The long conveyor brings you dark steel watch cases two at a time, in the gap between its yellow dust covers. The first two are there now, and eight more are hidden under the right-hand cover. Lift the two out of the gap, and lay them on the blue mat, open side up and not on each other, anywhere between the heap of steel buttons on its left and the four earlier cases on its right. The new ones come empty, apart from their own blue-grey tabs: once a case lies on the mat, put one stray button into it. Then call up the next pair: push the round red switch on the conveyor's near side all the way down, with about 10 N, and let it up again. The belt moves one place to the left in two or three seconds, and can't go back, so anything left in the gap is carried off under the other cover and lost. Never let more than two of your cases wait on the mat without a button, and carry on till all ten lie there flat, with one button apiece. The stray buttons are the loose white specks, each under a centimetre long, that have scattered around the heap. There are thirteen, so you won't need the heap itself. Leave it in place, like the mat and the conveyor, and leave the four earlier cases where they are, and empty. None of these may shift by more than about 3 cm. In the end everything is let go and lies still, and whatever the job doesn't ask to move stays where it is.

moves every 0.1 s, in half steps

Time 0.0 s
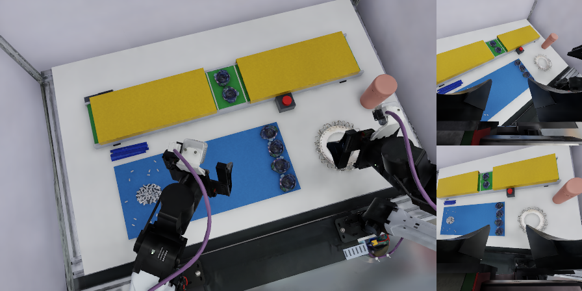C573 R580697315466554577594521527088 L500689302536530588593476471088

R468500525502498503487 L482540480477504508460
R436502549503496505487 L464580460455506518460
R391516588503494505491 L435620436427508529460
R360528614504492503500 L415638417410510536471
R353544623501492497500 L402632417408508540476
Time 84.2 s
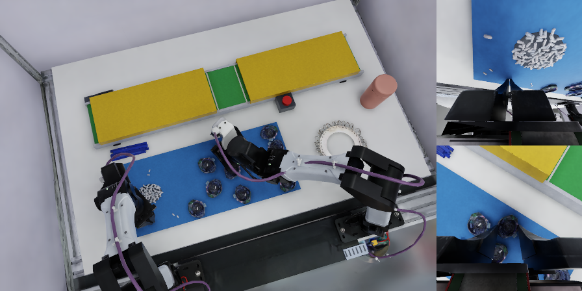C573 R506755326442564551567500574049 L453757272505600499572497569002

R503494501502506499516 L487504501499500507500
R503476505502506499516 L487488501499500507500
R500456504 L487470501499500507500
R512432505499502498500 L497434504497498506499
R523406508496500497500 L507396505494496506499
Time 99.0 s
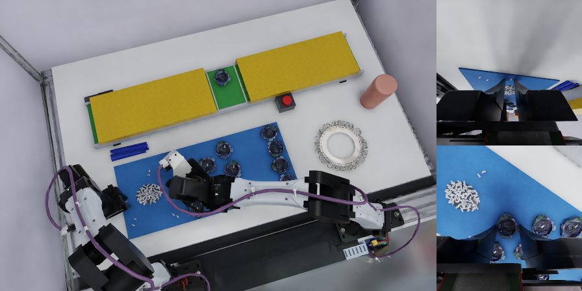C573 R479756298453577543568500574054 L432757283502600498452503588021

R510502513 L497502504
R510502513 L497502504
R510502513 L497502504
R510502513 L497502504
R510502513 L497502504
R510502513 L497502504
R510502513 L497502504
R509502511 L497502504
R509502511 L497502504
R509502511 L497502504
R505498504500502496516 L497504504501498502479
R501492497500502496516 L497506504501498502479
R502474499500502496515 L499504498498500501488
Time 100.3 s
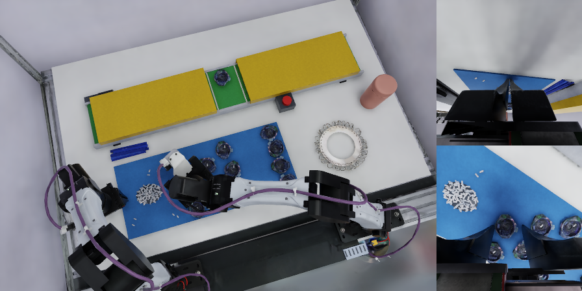C573 R480756299455578543569499573069 L431757285501600501451499587002

R498458497 L504502491
R499426494499496498500 L504486491
R502400495496494497500 L504468491
R487362530500492512500 L520432491493500499499
R474332565502492524500 L534398495492498498499
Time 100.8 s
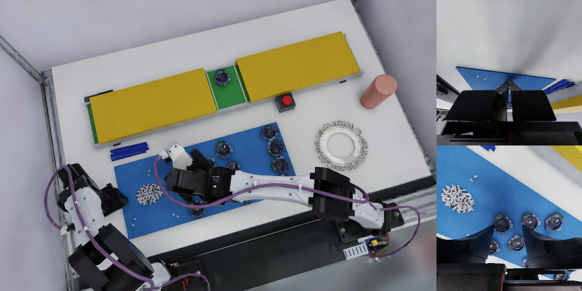C573 R482748304460580545571495571070 L432755285502600499450502587002

R488356603504494528500 L540394510499512507499
R504382623506496527500 L547404522505528518499
R516412628506496524500 L544434514509554525499
R515432626507494521500 L537454509509572529499
R516450619505492518500 L530466504510584534499
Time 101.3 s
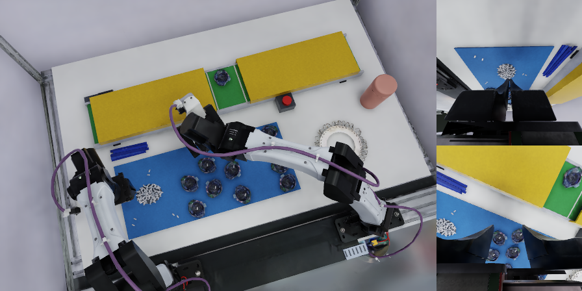C573 R490738334461577551578497562070 L440744290495600504472494596002

R516454619506490515500 L531474503509592536499
R523464615502490512500 L546480509510600538499
R525472614500490509500 L553480517512604539499
R513472623504492511500 L560478522514606538499
R505472628507494512500 L562476525517604539499
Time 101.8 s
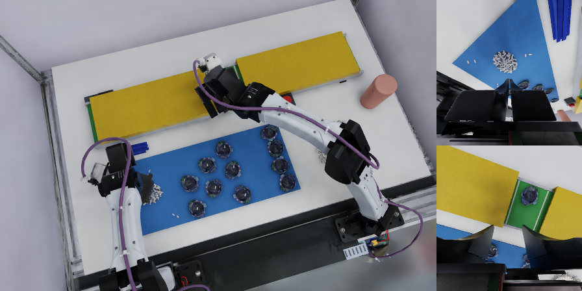C573 R502737360466576555583497556070 L452744292486598515526489596002

R494476604507492512500 L561476528519606538499
R486476578508490514500 L564476529520606537499
R469472563511486519500 L559476529522608536499
R454462565515482524500 L555476529524610535499
R454482549512482518500 L535478522522598536499
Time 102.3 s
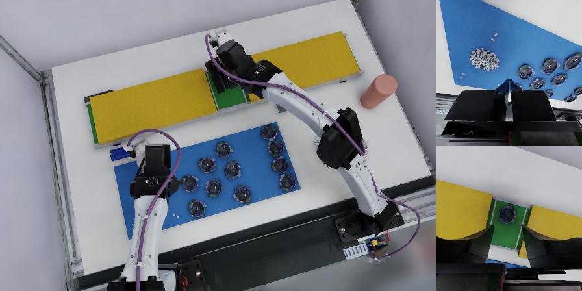C573 R508739381467574558586498551070 L467743295488594533580490559002

R469508531506484510500 L521480518521586534499
R473506508504484507500 L522482522520562528499
R463490495505484509500 L527484528520542523499
R456478490506482510500 L538492536518526515499
R453474490506482510500 L544502537517516511499
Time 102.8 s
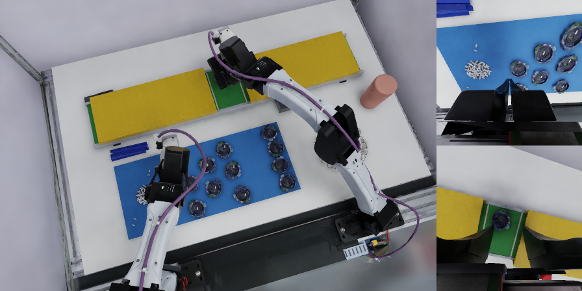C573 R510743386468575559586497551070 L474744297492590543597497524002

R453474490507484512500 L537520521508510507499
R453474490507484512500 L528532505500506504499
R458474494507486512500 L514520501
R468478495505490509500 L504502507
R476482493504492507500 L501490511509500504499
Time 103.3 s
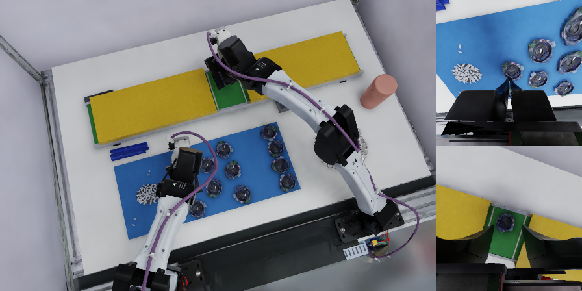C573 R507742385462572558583499556070 L480750297492591541598500519002

R485484497 L501486513509500504499
R494486501 L500486512509500504499
R502490503 L499486510509500504499
R505490504 L498488508506500503499
R505490504 L499488507505500502499
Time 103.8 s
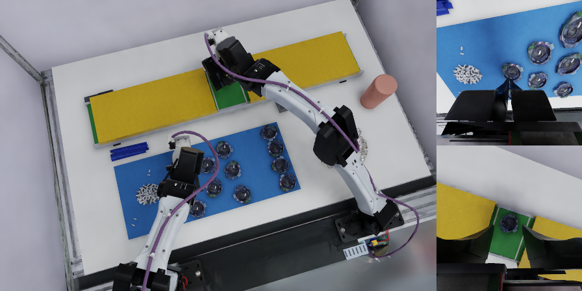C573 R505741385460571557582500557070 L480750298491590542598501519002

R505492504 L498490505
R504492503 L500490504
R503492501 L500490504
R501492502 L502492503
R501492502 L501496502
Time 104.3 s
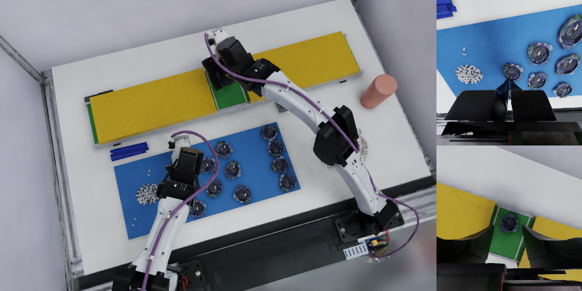C573 R505741385460571557582500557070 L479749298491589544598501520002

R501492502
R502496499
hold
hold
R504498500
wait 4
R502514499499490498500 L505504504
R500528500499476498500 L509508509
R499538498499478498500 L513514511
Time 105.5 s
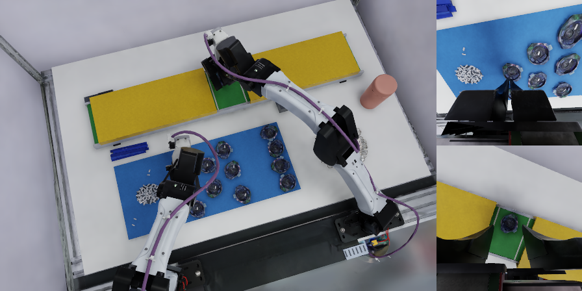C573 R504741385459571557581499559070 L480749298491589544598501519002

R500544500498482501500 L516518516
R500534504499490503500 L512522514
R496524505500492504500 L507522512
R494518506503494505500 L503522510
R496522505502494503500 L501528506
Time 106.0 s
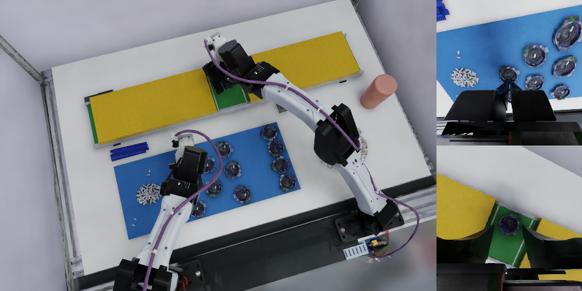C573 R505747384457572554577499564070 L482750300492589545598500518002

R497520504 L498526501
R497510504 L494526494
R496508505 L493520488495498503514
R497510504 L491518484495498503514
R497510504 L491500484495498503512
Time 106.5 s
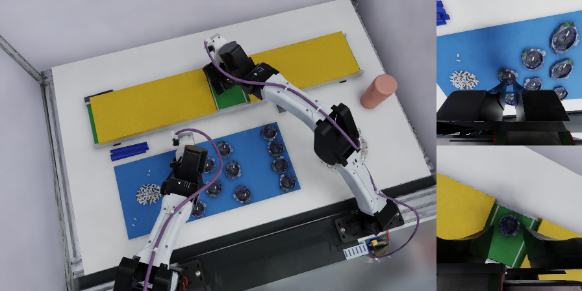C573 R504748385456572554577498564070 L482751302492588547598499518014

R499510503 L491484484495498503500
R499510503 L468472483488504502500
R503512501 L448462488485508502500
R502510499 L433470478464532502500
R502508499 L429488459442552503500
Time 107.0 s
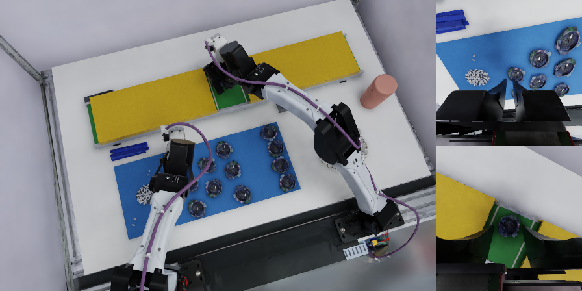C573 R504749385454571553576500565070 L474744302492590542599501516015

R499504498 L433500462426570502500
L435512470418578500500
L435520495427576500500
L436520520437570498500
L442528532460554497500
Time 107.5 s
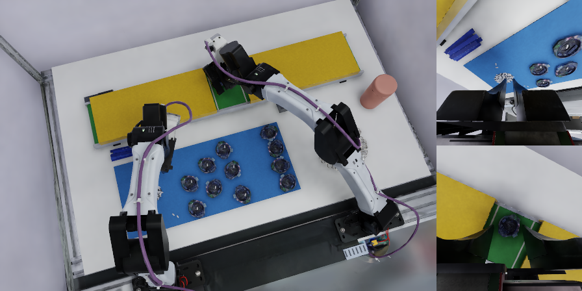C573 R504749385454571553576500565070 L460743310497599510598505479015

L446536535476538497500
L453550510484522495500
L458556498487514493500
L473560488484510493500
L485564481483508491500
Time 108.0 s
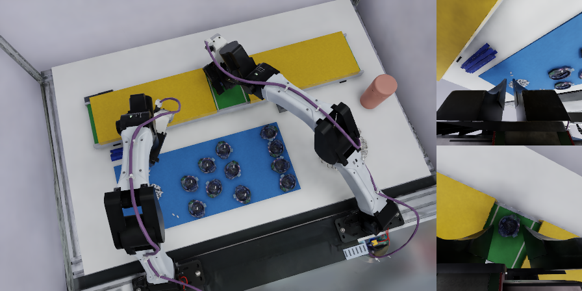C573 R504749385454571553576500565070 L451749314497600504595504468015

L497552479483506491500
L503540477486504492500
L505532476488502491500
L507528476489502492500
L506528474488502491500
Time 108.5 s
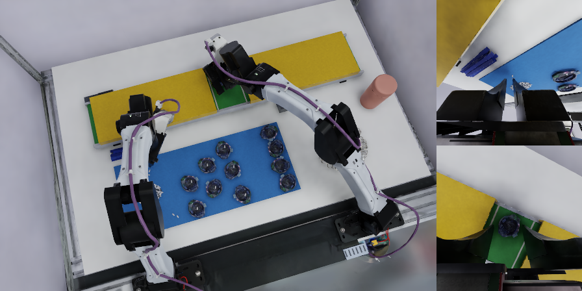C573 R504749385454571553576500565070 L450752315497600503594504466015

L506528474486502492500
L506526474487500493500
L505518481490500494500
L506508485494500497500
L503500494
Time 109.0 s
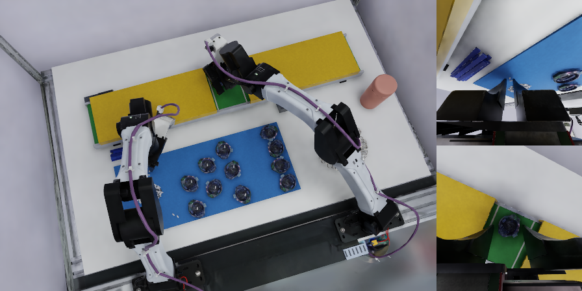C573 R504749385454571553576500565070 L451755312501600499594499466015

L500498496
L501498497
hold
R500500500500500500460 L499504498
R500500500500500500460 L499508498500502500500
R500496500500500500460 L499514498
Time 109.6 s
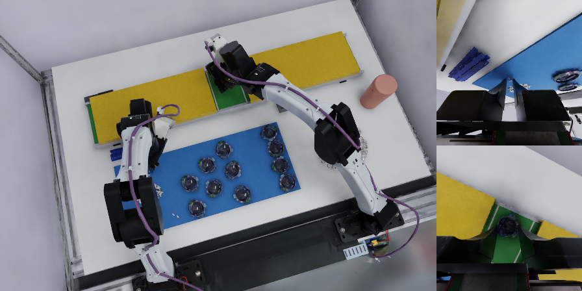C573 R504749385454571553576499565049 L451756311501600498594498466015

R500494500500500500460 L500516500501504502500
R495452487503496505460 L499512503
R489412472505492509460 L498508508
R488396441510476515490 L497504511
R491380414515458519490 L498504513
